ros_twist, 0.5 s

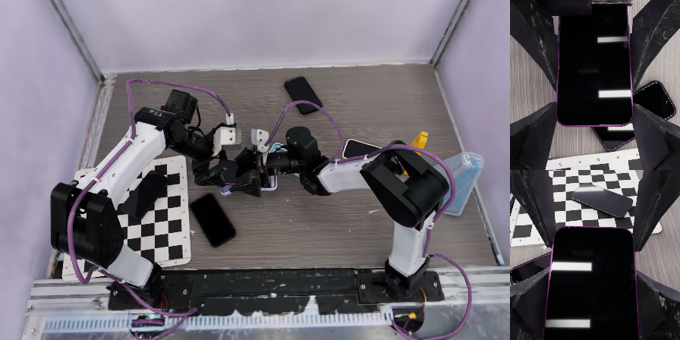R 263 88 126, 0 99 -12, 100 0 -1, 75. L 264 113 154, -2 -71 -70, -100 1 2, 71. Camera -202 12 948, 50 3 -86, -2 -100 -4

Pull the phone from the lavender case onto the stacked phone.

right_twist: {linear: {x: -0.001, y: 0.000, z: 0.000}, angular: {x: 0.00, y: -0.01, z: 0.02}}
right_gripper: {position: 0.070}
left_twist: {linear: {x: -0.005, y: 0.001, z: -0.004}, angular: {x: 0.02, y: 0.03, z: -0.01}}
left_gripper: {position: 0.060}
